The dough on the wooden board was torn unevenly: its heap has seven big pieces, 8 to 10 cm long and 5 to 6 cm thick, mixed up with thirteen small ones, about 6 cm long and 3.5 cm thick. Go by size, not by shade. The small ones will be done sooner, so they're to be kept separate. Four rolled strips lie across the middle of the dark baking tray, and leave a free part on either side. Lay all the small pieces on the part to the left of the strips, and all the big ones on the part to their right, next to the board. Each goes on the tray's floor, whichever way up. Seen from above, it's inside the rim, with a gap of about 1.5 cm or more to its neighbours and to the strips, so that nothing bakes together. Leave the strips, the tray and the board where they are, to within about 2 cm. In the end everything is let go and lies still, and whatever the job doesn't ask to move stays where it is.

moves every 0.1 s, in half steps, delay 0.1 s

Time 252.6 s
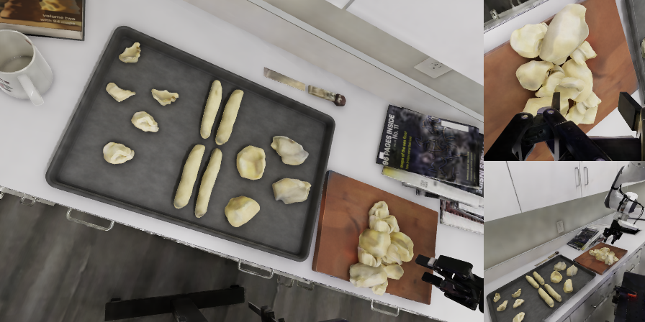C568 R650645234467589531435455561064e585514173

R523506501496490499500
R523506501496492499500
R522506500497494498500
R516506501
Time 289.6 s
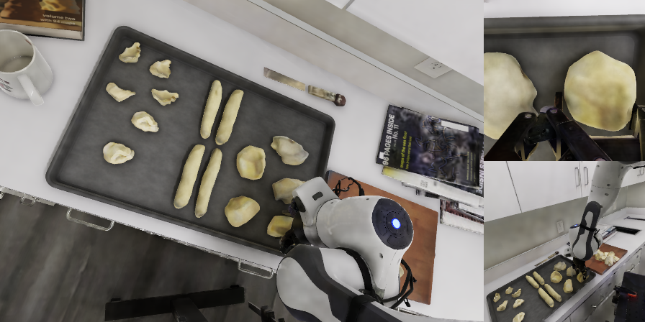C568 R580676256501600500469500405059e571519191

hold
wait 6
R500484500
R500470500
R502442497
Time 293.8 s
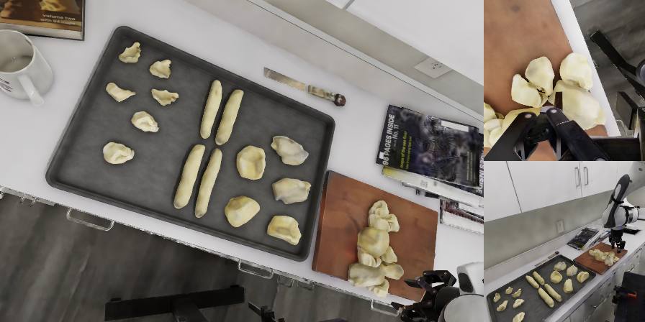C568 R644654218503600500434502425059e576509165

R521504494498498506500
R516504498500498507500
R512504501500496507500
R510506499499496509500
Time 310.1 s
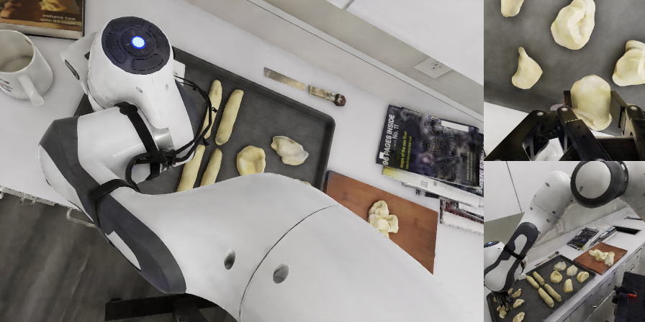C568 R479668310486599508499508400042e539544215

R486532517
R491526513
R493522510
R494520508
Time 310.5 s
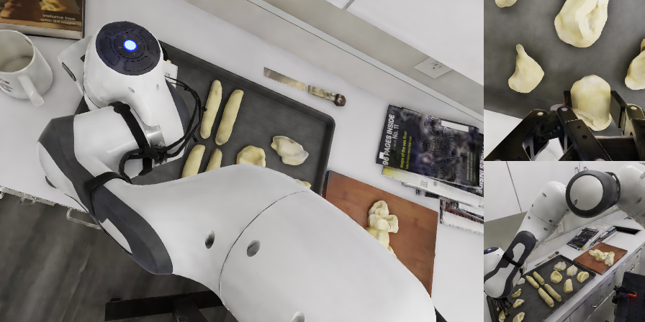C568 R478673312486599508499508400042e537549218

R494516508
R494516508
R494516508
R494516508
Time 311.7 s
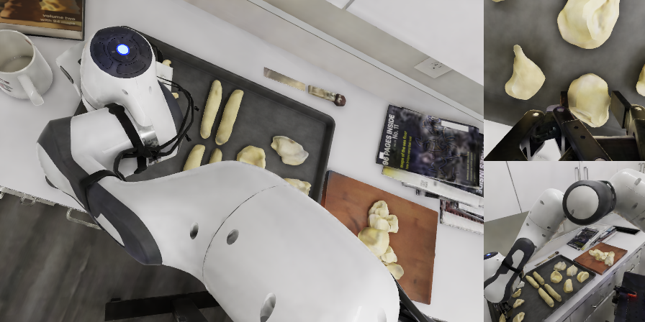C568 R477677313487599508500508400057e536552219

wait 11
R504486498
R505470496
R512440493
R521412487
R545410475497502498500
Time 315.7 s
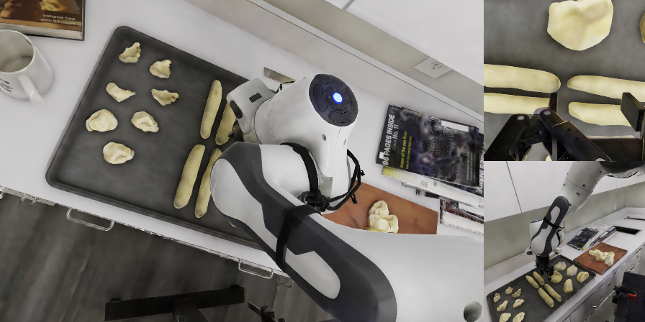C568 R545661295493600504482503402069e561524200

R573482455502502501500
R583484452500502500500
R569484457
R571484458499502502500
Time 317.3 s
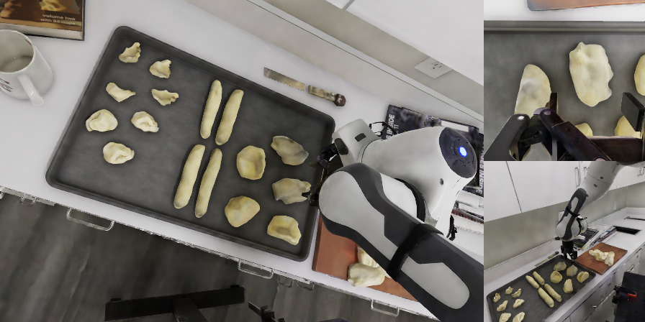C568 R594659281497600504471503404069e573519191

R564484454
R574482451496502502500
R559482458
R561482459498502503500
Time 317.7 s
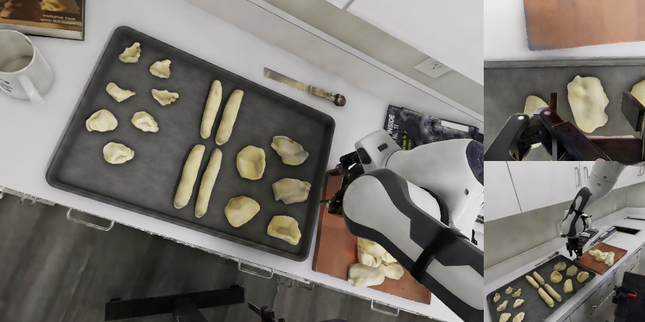C568 R604659277498600503468502405069e575519189

R564482461498502503500
R573482459498502503500
R558482467
R562484469498502503500
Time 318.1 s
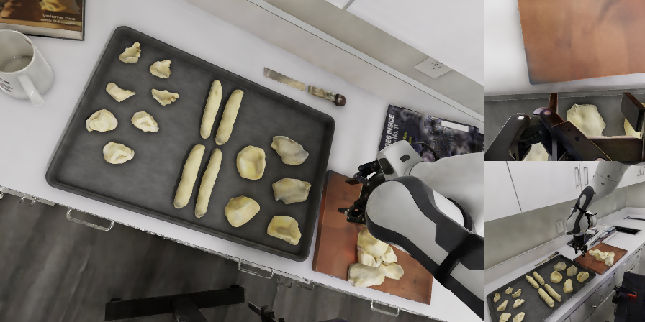C568 R616658272499600502466502406069e578519188

R566484469498502503500
R574484468498504503500
R561488473
R564490473497502505500
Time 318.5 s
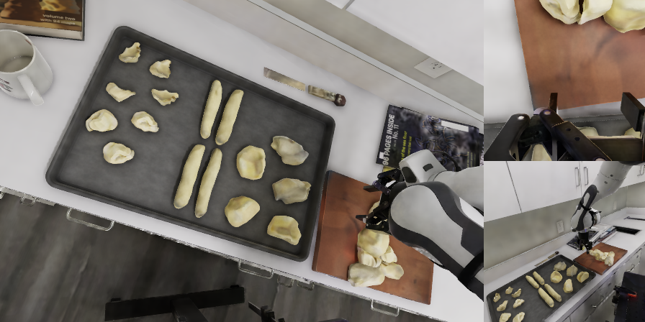C568 R627656268501600502463502407069e580519186

R567494475497502505500
R577496474497502505500
R562498479
R565500478498500506500
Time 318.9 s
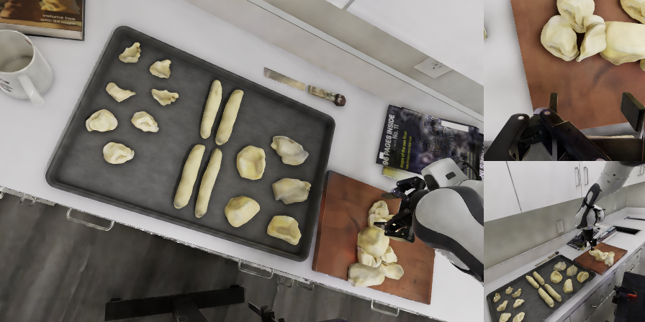C568 R638655264502600501460502408069e583520186

R568498478498502506500
R572498478
R563498482499502504500
R553498485
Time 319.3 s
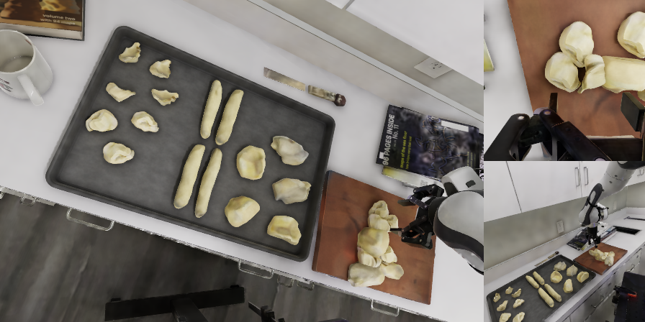C568 R650655261502600500458501409069e587522186

R541500489498500506500
R534500492498500506500
R529498493
R523498494
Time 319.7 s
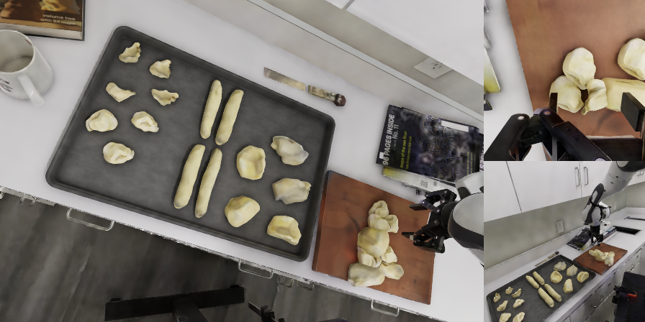C568 R656655259503600500456501410069e589523186

R519498493500498507500
R516498494500498507500
R513500494501498506500
R513500494
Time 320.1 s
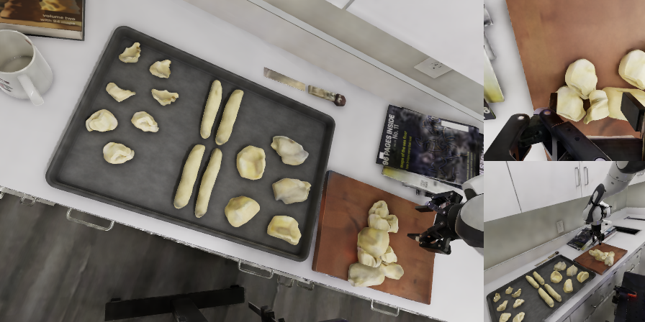C568 R660655258503600500455501411069e591524186

R511500495501498506500
R507498497501498506500
R501498498500498507500
R498498499500496507500
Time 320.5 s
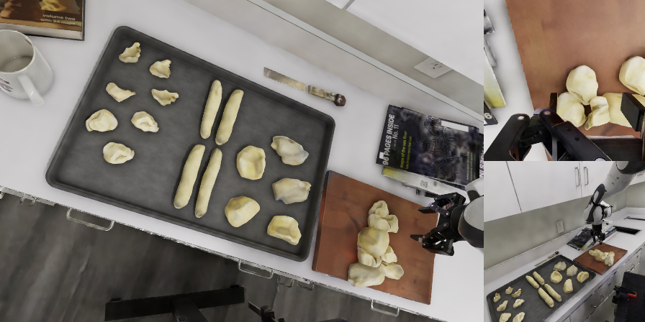C568 R662655258503600500455501411069e591524186

R496498499500496507500
R496500499500496507500
hold
hold
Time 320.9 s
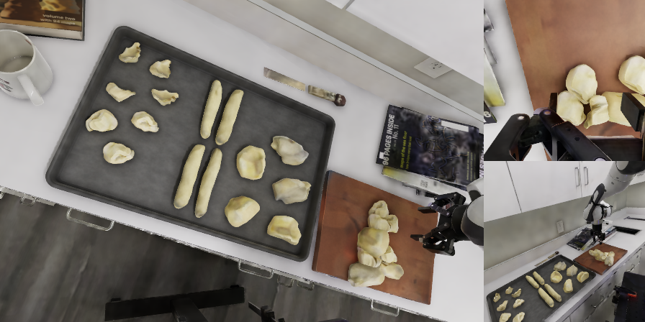C568 R661655258501600500456500410069e592525186

hold
hold
hold
hold
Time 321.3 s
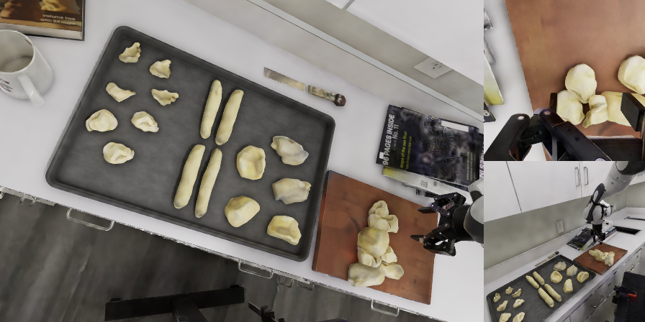C568 R661655257500600499457500410069e592525187

hold
R494508501500492493500
R489520502502484487500
R489544502501482484500
R488564499499482483500
R492576497500486486500
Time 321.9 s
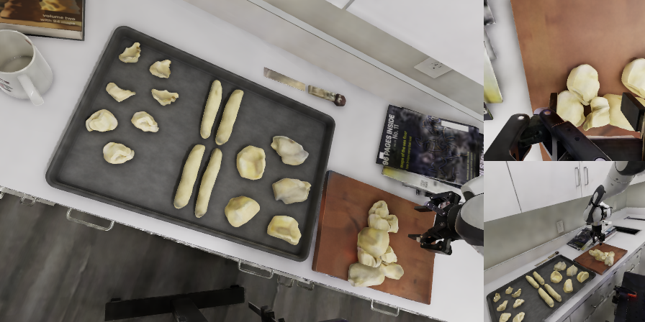C568 R660659258504600500463501407069e592526188

R499576494501492488500
R503566495501494491500
R508554496501496491500
R506538499500496493500
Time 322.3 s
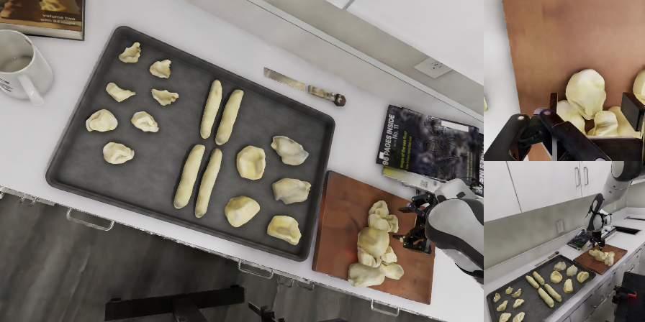C568 R660670258505600500465502406069e595530191

R506526502500496493500
R507512504502498494500
R508504506503498492500
R508500506503498492500
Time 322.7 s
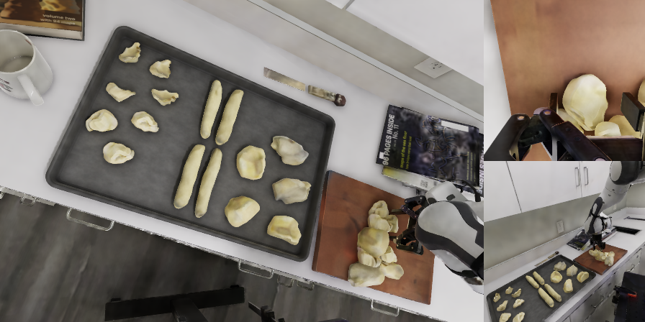C568 R659673257505600499465501406069e596532192

R508498506503498492500
R507500504502498494500
R505500503502498494500
R503500502502498494460
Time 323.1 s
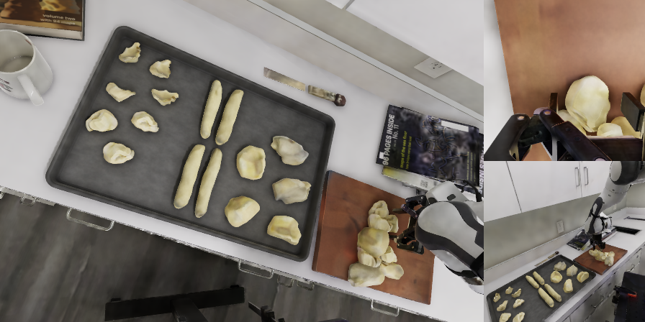C568 R660673258506600500466502406069e596532193

R500502500501498496460
R497502498499500497460
R495500497498502499460
R495500497498502499460
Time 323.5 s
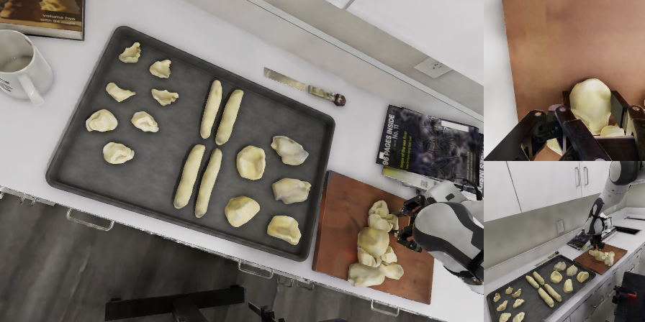C568 R661673258509600501467503406042e596532193

R494500494500502500460
R495498497500502500460
R498498496500502500460
R497496498
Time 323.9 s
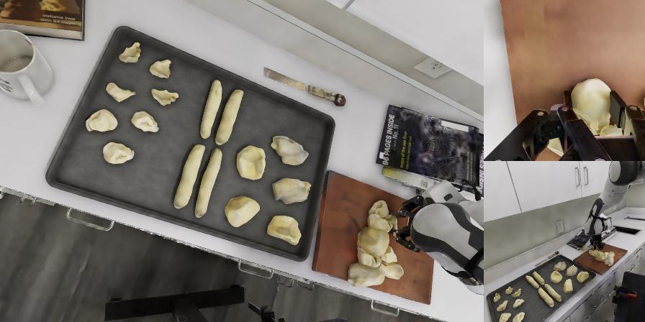C568 R661674258509600500467503406042e595532193

R498496499
R498496499
R498496499
R497482498
R497470498
R494442498
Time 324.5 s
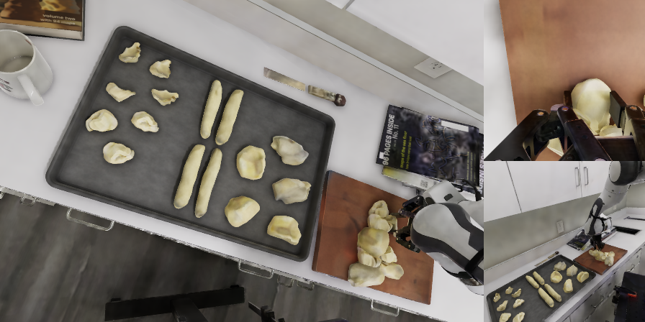C568 R661673258509600501466504406042e595531192

R489420498
R486396496
R483380493
R484408492
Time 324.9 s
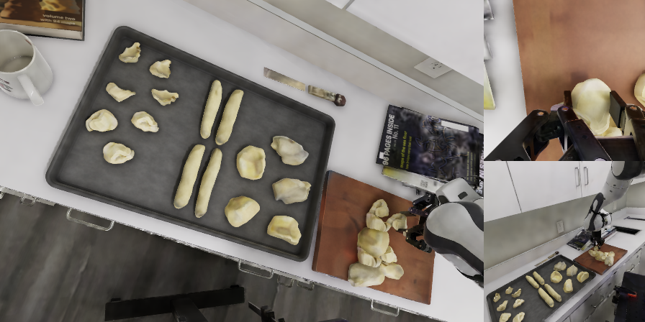C568 R661661259510599501466505406042e592526189

R485442490
R488476489
R491498492
R493502496
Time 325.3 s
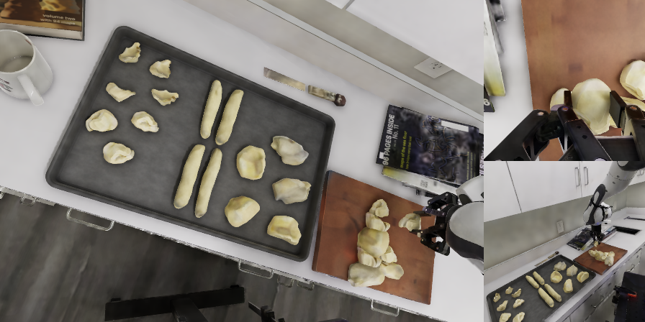C568 R659654258510599501466505406042e588522185

hold
hold
R501498503
R501496506
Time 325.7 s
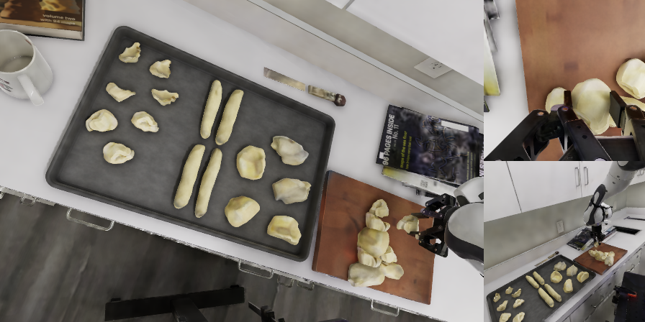C568 R658655257509600500466503406042e588522185

R503496507
R503496507
R504498505
R502500504
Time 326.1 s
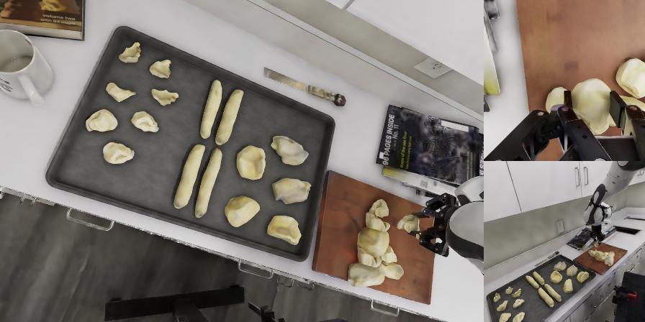C568 R659654257509600500466503406042e588522185

hold
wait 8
R471504507
R444504516
R431504517502500501490
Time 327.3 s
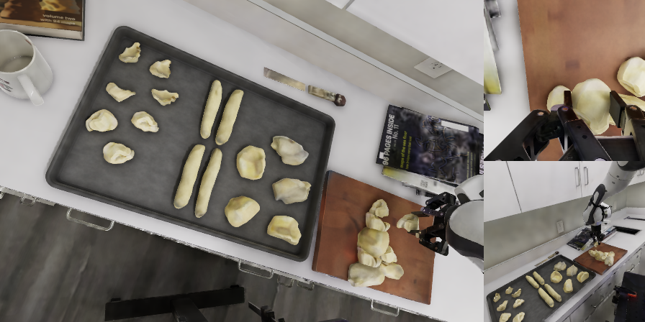C568 R657654259508600500466503406042e587522186

R415504516
R408500511503500499490
R402496510
R421490503507500497490
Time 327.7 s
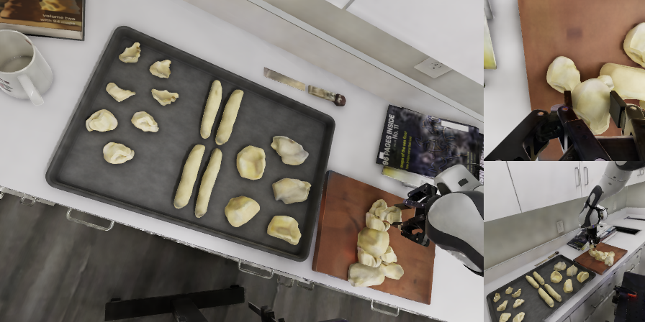C568 R644657263506600499466502406042e585521187

R421488503508500496490
R420490502508500496490
R410490502508500496490
R425490501505498496490
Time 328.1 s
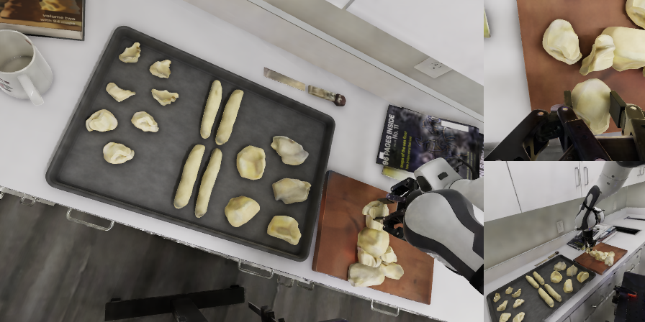C568 R632657266506600501466503406042e581519187

R422490501505498496490
R418490503505500496490
R410492505508500496490
R427492502508500496490
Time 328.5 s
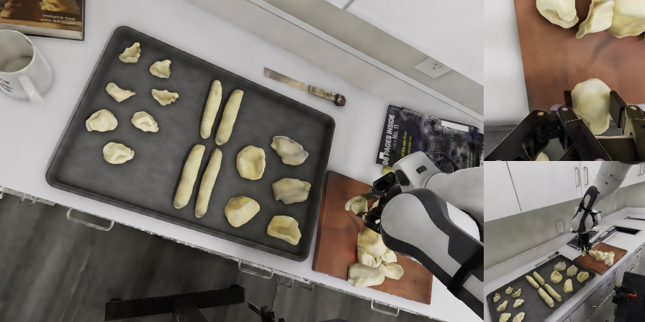C568 R620657269506600502466503406042e577518187

R424492502508498496490
R421492503507500497490
R412492506507500497490
R428492503507500497490
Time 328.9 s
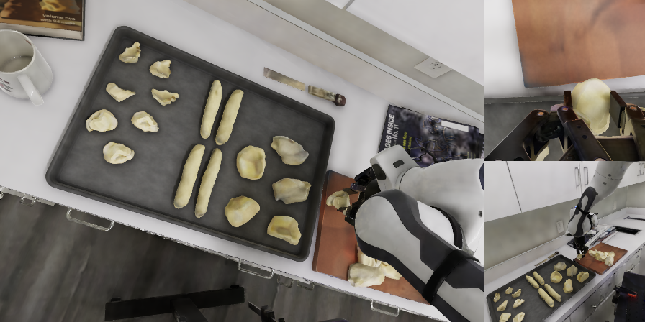C568 R609658272505600503466504406042e573517187

R426492503508498496490
R425492505508500496490
R415492506508500496490
R428490503507500497490
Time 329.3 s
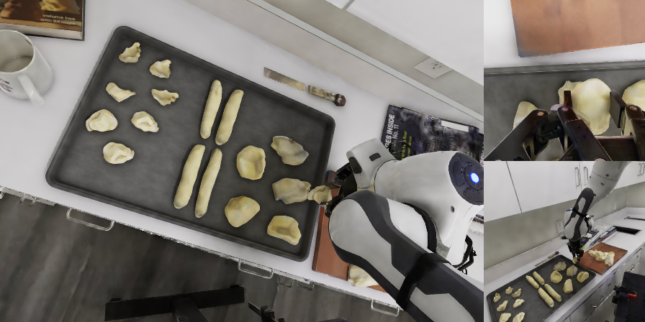C568 R597659274506600504466506406042e570517188

R426490503507498497490
R425492505508498498490
R418492508508500498490
R433492503507500497490
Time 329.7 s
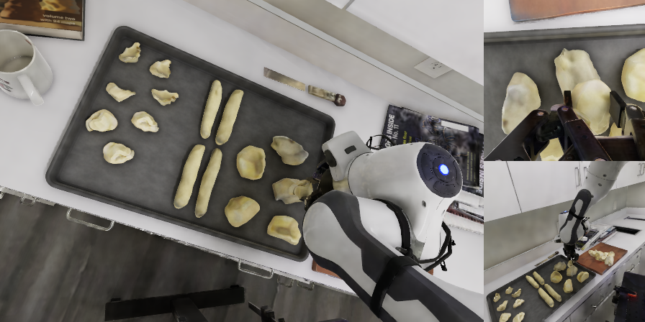C568 R585659277505600505466506406042e566516189

R429494506507500497490
R426494506508500498490
R415496508508500498490
R432496505508498498490
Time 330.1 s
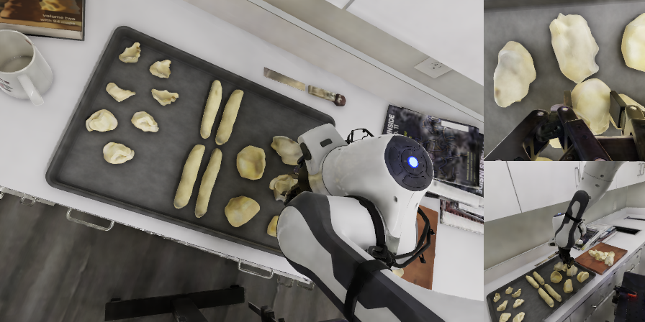C568 R573659280506600506466507406042e563516189

R428498507508498498490
R426500511508498498490
R416502514508500498490
R432504512506500499490
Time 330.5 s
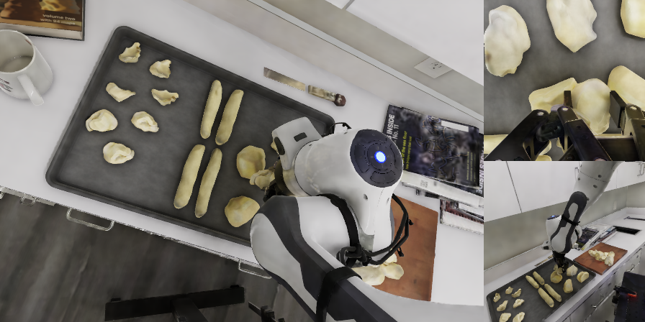C568 R562658282506600508466509406042e559516190

R430506516506500499490
R428506522507500500490
R417506527507498500490
R433506525507498500490
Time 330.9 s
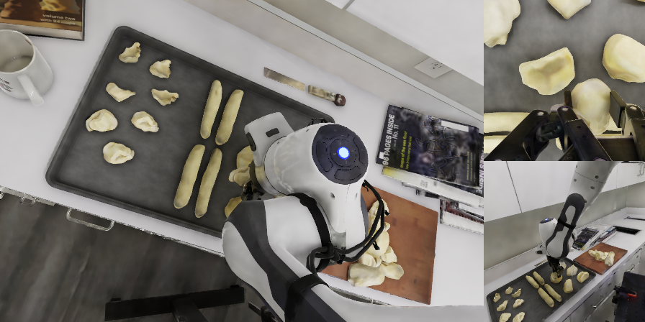C568 R550659283506599508466510406042e556517191

R428506524507498500490
R426508528507500500490
R415508530507500500490
R430508526
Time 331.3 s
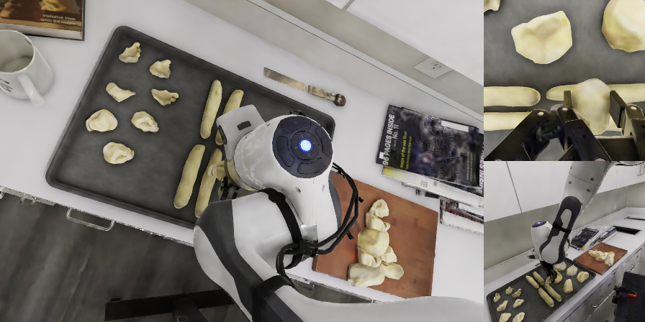C568 R538659286506599510466511407042e552518193

R427508526
R426508528
R418508529506498499490
R434508523
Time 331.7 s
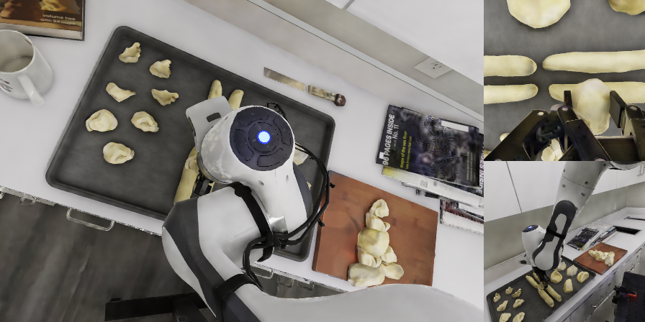C568 R527660289505599512466513407042e548521196

R432518522
R433526525
R436530527503500499490
R449544526
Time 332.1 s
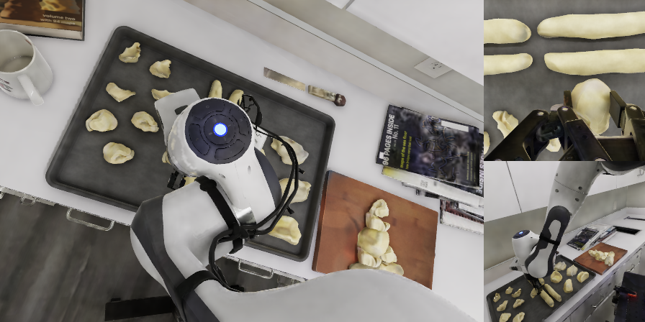C568 R515662292504599513466514407042e544524200

R465552524
R477554523
R488542521
R496536521
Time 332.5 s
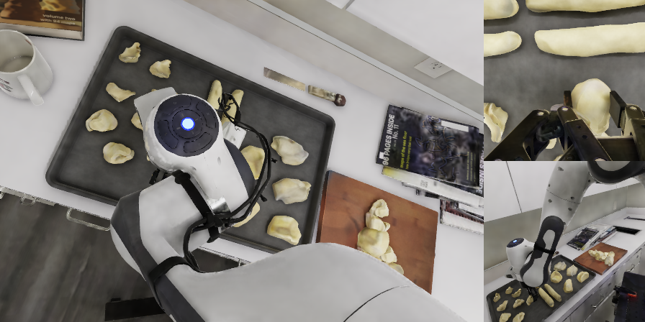C568 R510670293505599512466512407042e541529204

R501530520507498497490
R502526518507498497490
R502524516506498499490
R500520514506498499490
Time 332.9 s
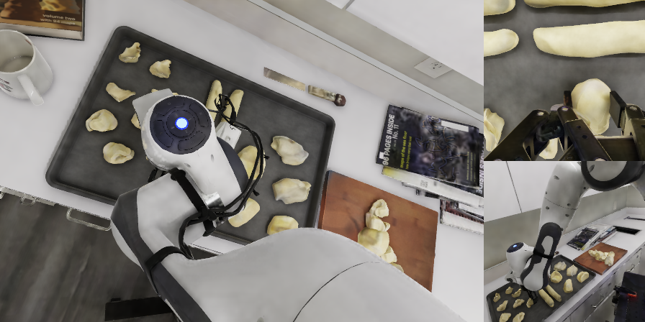C568 R510674294505599511466513407042e540532207

R500520514506498499490
R503520514507498500490
R501518513507498500490
R502514511506498499490
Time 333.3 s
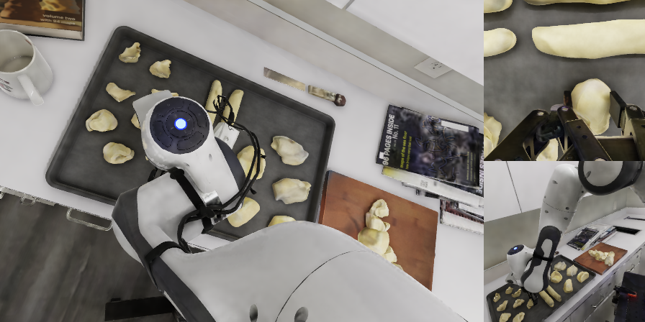C568 R511676295505599512466513407042e540533208

R501508510506498499490
R499502512506498499490
R501500510506498499490
R501500510506498499515
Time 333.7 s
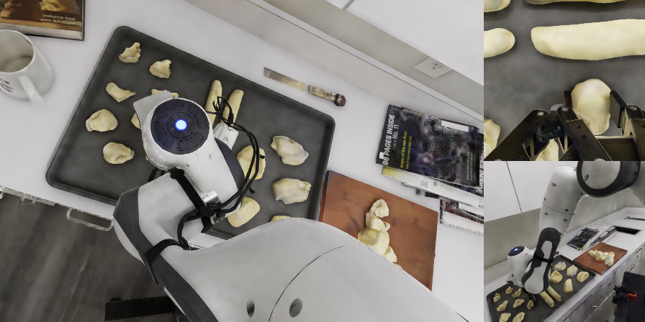C568 R511677296505599512466513407042e540534209

R500502507506498499515
R501502506506498499515
R501502503504500498509
hold
